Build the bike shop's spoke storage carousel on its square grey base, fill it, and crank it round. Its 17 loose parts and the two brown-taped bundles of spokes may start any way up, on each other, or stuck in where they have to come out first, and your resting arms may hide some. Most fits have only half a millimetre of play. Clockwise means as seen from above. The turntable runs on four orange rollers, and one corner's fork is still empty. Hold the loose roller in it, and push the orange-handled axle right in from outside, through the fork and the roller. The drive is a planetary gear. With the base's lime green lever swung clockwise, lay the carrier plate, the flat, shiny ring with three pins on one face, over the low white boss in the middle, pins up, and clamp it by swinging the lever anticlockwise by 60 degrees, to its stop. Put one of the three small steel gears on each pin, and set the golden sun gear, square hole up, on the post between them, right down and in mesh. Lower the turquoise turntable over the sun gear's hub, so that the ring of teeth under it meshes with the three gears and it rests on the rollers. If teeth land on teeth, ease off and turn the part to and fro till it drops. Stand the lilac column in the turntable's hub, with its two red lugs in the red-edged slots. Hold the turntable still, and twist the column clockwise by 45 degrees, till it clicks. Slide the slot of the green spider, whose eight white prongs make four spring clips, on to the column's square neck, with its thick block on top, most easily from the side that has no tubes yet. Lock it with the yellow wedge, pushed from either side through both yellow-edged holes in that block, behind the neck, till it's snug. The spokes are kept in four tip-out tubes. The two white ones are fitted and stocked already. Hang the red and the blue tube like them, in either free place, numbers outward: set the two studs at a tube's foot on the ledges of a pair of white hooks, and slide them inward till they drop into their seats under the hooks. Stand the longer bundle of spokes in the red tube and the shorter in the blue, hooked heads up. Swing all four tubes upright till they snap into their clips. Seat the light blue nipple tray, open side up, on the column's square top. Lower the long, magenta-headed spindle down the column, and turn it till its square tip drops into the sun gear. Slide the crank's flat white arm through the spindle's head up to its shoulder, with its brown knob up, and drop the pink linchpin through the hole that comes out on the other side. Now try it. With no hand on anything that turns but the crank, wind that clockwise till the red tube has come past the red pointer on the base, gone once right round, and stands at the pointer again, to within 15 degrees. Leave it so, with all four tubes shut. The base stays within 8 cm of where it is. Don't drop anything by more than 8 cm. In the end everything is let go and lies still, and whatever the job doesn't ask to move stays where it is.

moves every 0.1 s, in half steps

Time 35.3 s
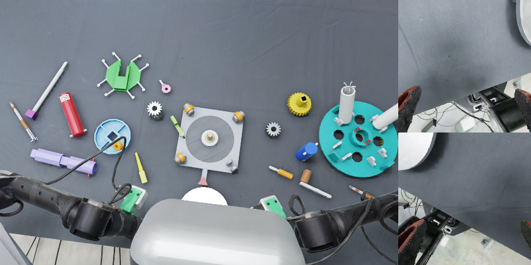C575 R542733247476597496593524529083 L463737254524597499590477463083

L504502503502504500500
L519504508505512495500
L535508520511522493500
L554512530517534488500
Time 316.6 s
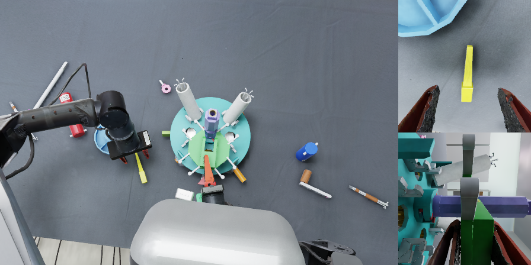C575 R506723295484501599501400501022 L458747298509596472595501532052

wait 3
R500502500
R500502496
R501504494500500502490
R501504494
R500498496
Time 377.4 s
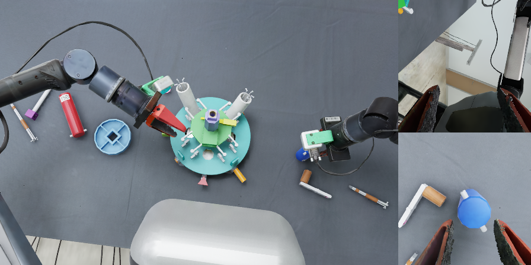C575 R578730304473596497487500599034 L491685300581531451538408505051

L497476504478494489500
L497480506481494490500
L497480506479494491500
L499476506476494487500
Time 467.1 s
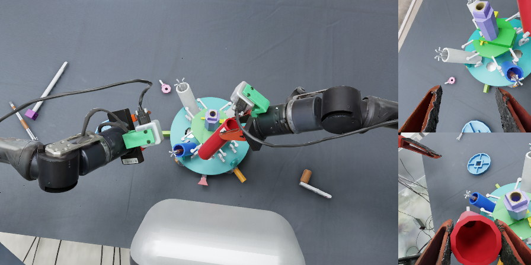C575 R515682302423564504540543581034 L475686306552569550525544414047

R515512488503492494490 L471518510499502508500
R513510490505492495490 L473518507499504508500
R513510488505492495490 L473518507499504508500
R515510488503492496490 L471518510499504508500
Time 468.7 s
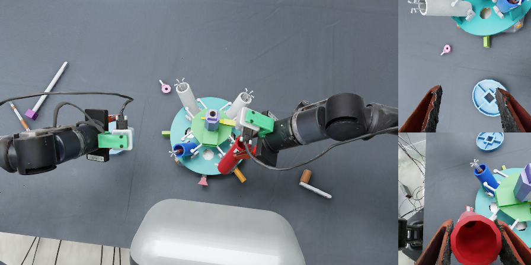C575 R522689293431572494520527594034 L455699308539582542497547412047

R514508486502490496490 L471520508499502508500
R515508488503490496490 L470520506499504508500
R515508488503492496490 L470518506499504510500
R514508486504492498490 L470518506499502510500
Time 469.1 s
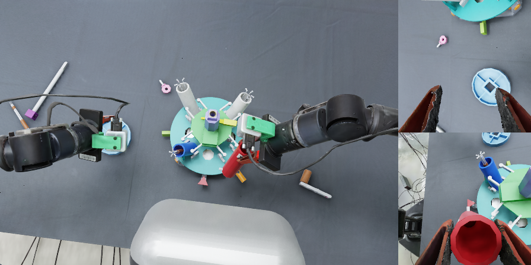C575 R524690291433574492515524596034 L450702309535584541490547412047

R514508486504490498490 L471518508499504510500
R516510486502490496490 L469520508499504510500
R514510486502490496490 L469520508499504508500
R514508486502490498490 L470520506499504508500
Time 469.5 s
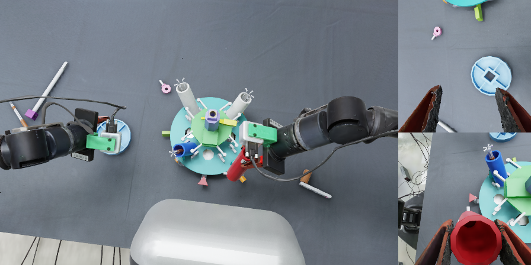C575 R526691289435575489508521597034 L445705309532586539483546413047

R514508486502490498490 L468520506499502510500
R517508488503492496490 L472518505499504510500
R515508488503490496490 L472518505499504510500
R515508488504490498490 L470518506499504510500
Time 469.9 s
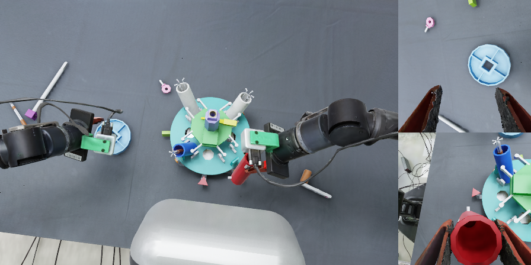C575 R527693287438577486501518598034 L440708310527588538476544414047

R513506488504490498490 L468520506499504510500
R514506486502490498490 L469520508499504510500
R514506486502490498490 L469520508499504510500
R515508488504490498490 L468518506499504510500
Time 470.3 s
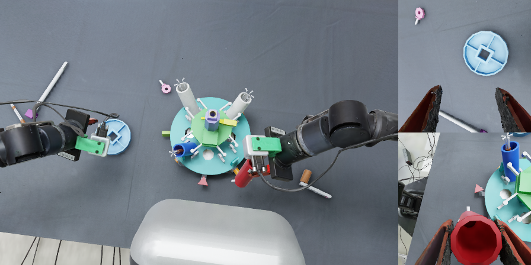C575 R529694285440578484494516599034 L435712310523590536470542415047

R515508488504490498490 L470518506501504510500
R511508491504490500490 L470518506501504510500
R509506493504490500490 L468520506499504510500
R507506495504492500490 L469520508499504510500
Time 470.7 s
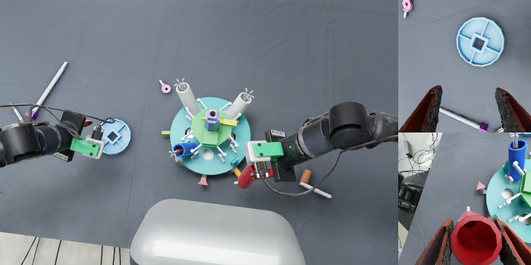C575 R530695284441579483487512598034 L430715310518592535463540416047

R507506495504492500490 L469518508501504510500
R507508495506490499490 L469518508501504510500
R507508495506490499490 L466520506499504510500
R508508497506492499490 L468520506499504510500
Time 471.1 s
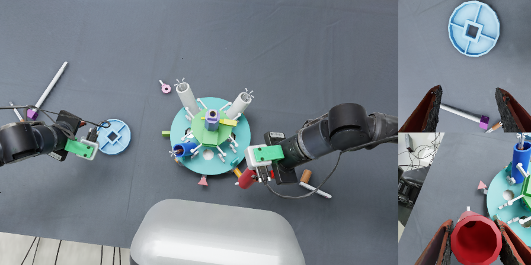C575 R531696283442579482480508598034 L425718311514593535457537418047

R506508499506492499490 L468518506501504510500
R506508501506492499490 L468518506501504512500
R504506503508492499490 L466520506499504512500
R502506504508492501490 L468520506499504510500
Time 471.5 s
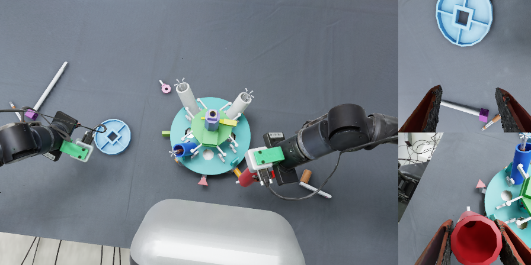C575 R531697283443580482475503597034 L420721312509594534451534420047

R502506504508492501490 L469520508501504510500
R502508504506492501490 L468518506501504512500
R500508502506492501490 L470518506499504510500
R500506504508494501490 L470518506499504510500
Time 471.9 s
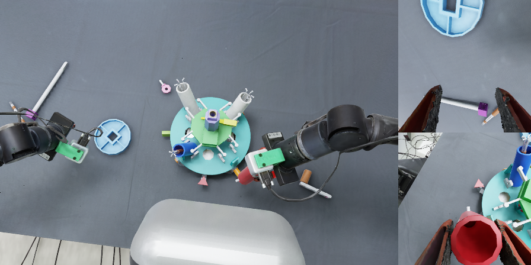C575 R531698284443580483470499595034 L415724312504594534446531422047

R501506506508494501490 L468520506501504510500
R498506504508492501490 L468520504499506510500
R498506504508492501490 L466520504499506510500
R497506504508492501490 L466518506501504512500
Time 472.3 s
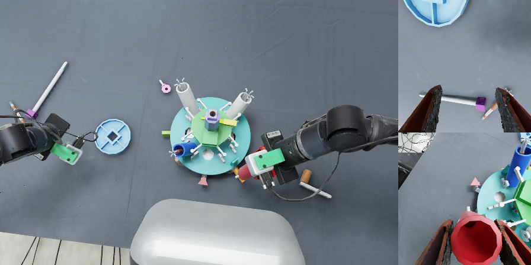C575 R531699285443581485466493594034 L410728313499594534440527424047

R497506504508490501490 L468518506501504512500
R496506502508490503490 L470520504499504510500
R496506502508492501490 L468520506499504510500
R497506504508492501490 L468520506499504510500
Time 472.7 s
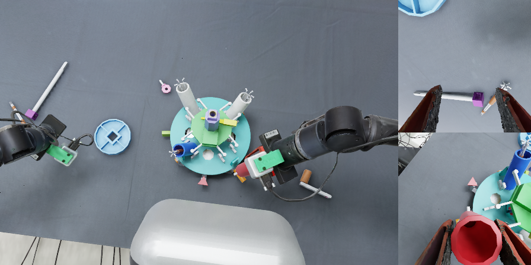C575 R531700286443581486461488591034 L406731313495594534436523426047

R497506504508492501490 L468518506501504512500
R497506504508492501490 L468518504501506512500
R497506504508492501490 L468520502499506510500
R495504505508492503490 L466520504499504510500
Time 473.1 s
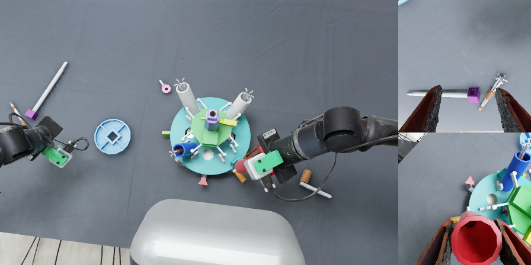C575 R530701287443581488456482588034 L400734314489593535431518430047

R497504504508492503490 L468518506499504510500
R497506504508490501490 L470518506501506510500
R497506504508490501490 L470518506501506510500
R495508505508492501490 L470520504499506510500
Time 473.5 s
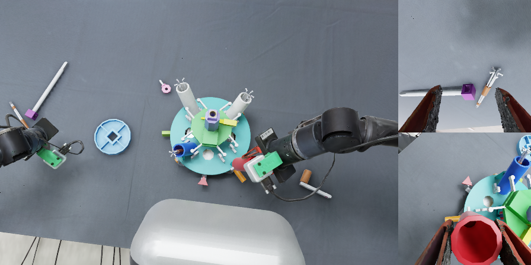C575 R530701287443581489451477584034 L395737314484592535428514432047

R495508507508492501490 L470518504499504510500
R495506507506492501490 L474516505501504510500
R495504507506494501490 L476516505501506508500
R497504506506494501490 L480516504501506508500
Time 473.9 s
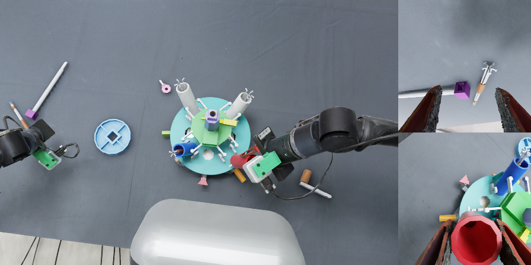C575 R529702289443581490447472580034 L390740315480591536424509435047

R497506504506494501490 L480514504501504508500
R496504502 L484510502
R498504502 L486510504500502504500
R498502502 L487510506500502504500
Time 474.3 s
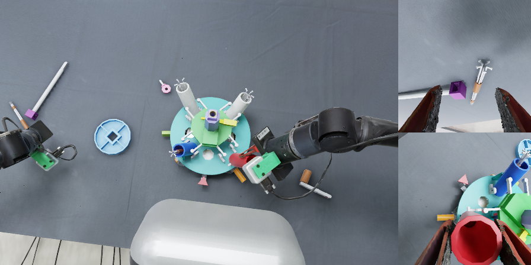C575 R528703289443581490446471579034 L387741315477590536423506437047

R498502504 L484510504501502506500
R497502504502498500490 L489510505501504506500
R497502504 L490508503
R498502502 L490508503
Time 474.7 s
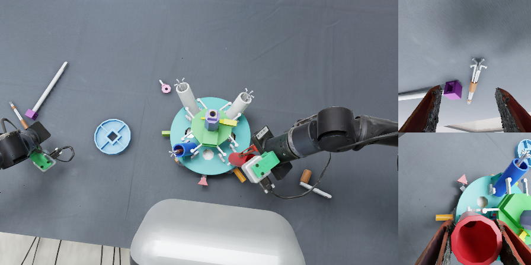C575 R528703289443581490445471578034 L385743315475590537422504438047

L491508505500502504500
R500502502 L491508505
R498502504 L493508505500504504500
R498502504 L493508505
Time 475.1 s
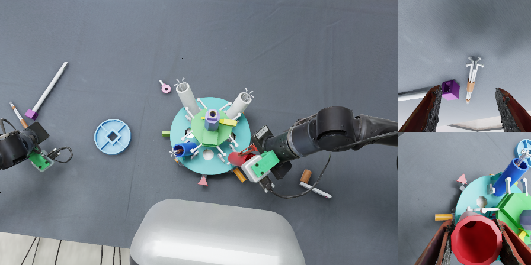C575 R528703290443581491445470578034 L383743315474589537421502439047

L492508503
L493506505500502504500
R500502500 L493506505
R500502500 L493508505500502504500
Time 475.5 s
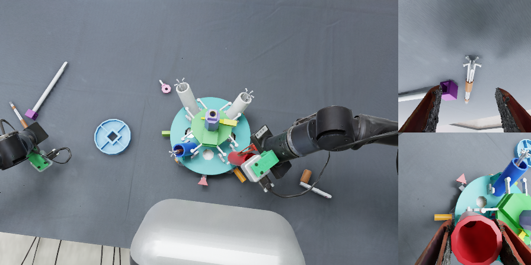C575 R528703290443581491445470578034 L382744315473589538421501439047

R498502502 L492508503
R498502502502498500490 L495508505500504504500
L497506504
L498504504
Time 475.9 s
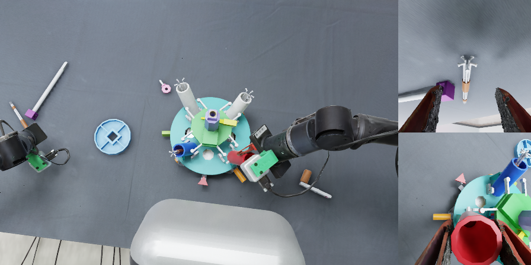C575 R527704290443581491444470577034 L381745315471588538420500440047

L500504504
L500504504
L502502504
hold
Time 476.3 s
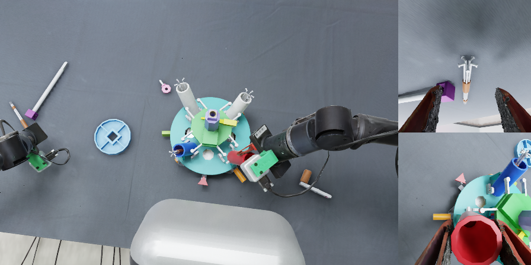C575 R527704290443581491444470577034 L381745316471588538420499440047

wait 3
R498500502
R497502504
R497502506498502500490
R497502506
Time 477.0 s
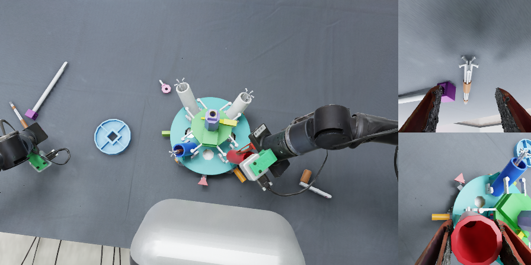C575 R527704291443581491445470577034 L381745316471588538420499441047

R497502506
R497504506
R497504506
R497502504
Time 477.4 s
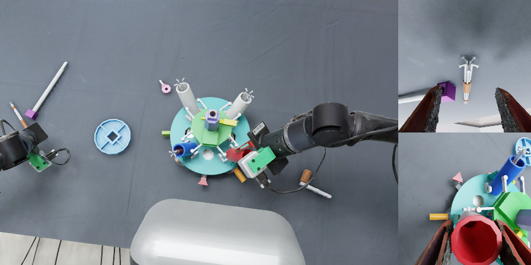C575 R526704292443581491445470578034 L381745316471588538420499441047

R497502504498502500490
R497502506
R497504506
R497502506
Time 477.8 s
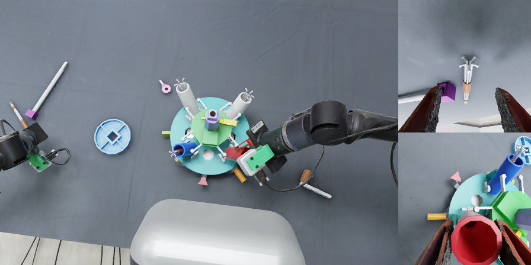C575 R526705293443581491445470578034 L381745316471588538420499441047

R497504504496500498490
R497504504
R495506505496502498490
R494506503
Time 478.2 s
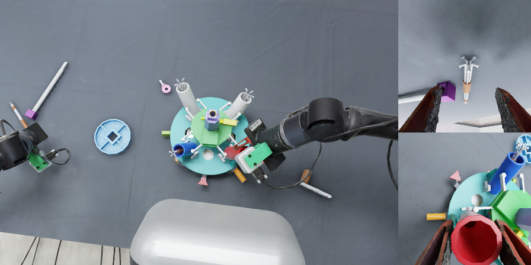C575 R525706294443582490445472579034 L381745316471588538420499441047

R496506502496500498490
R497506504496500497490
R497506504
R494504503496500498490
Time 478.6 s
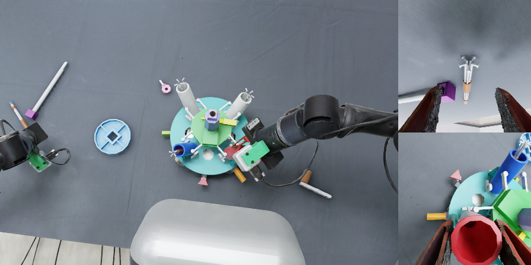C575 R525707295445583488445475579034 L381745316471588538420499441047

R496506502
R497506504496500498490
R496506502496500498490
R496506502496502498490
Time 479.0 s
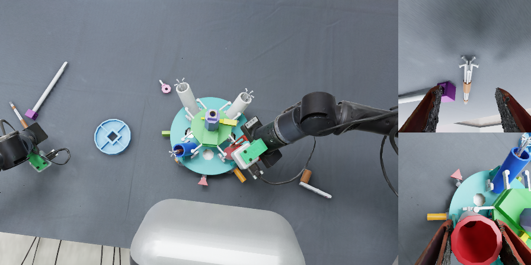C575 R524708296446583486444477580034 L381745316471588538420499441047

R496506502496502498490
R497508504496500497490
R496508502
R494506503
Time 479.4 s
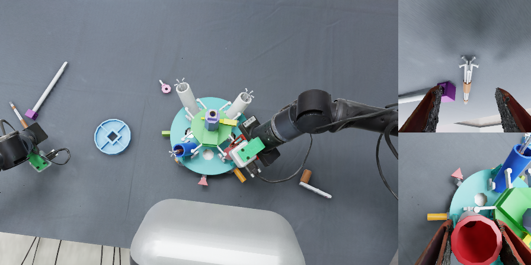C575 R524710296447584485444479580034 L381745316471588538420499441047

R496506502498502498490
R498508502
R498508502
R500508502498500498490
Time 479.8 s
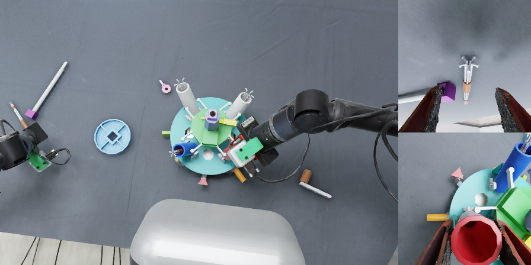C575 R523711296448584484444480580034 L381745316471588538420499441047

R500508502
R498506502
R498506502
R498508502
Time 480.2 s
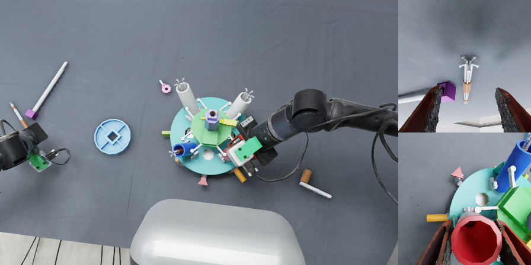C575 R523712297448584484444481581034 L381745316471588538420499441047

R500508502
R500508502
R500508502
R500508502498500500490
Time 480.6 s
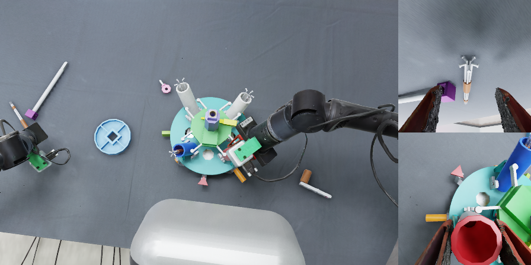C575 R523714297448584484444481581034 L381745316471588538420499441047

R502508500
R502506500
R500506500
R500504500
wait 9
R502504498504500502490
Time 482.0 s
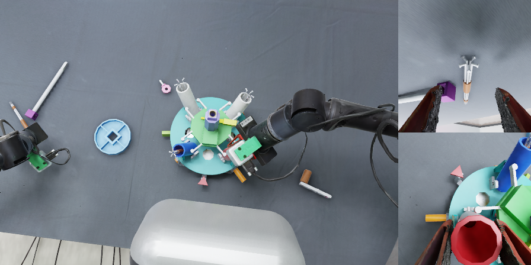C575 R523714297448584483444481580034 L381745316471588538420499441047

R503506496507500505490
R507506495511500509490
R508506497509502507490
R508506497509502507490
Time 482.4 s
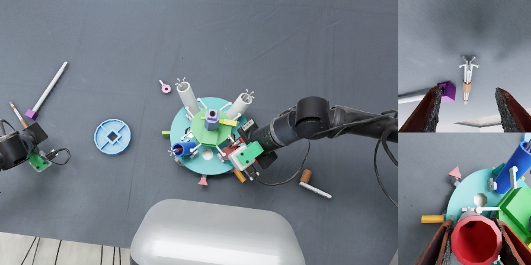C575 R523714296444582488444474579034 L381745316471588538420499441047

R510508497509500507490
R509508495509500509490
R509506495507502507490
R508506497507502505490
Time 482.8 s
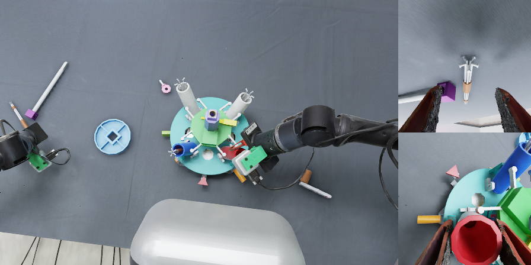C575 R524715296440580492446467577034 L381745316471588538420499441047

R508508497504502503490
R506506499
R506506499504502502490
R508508497
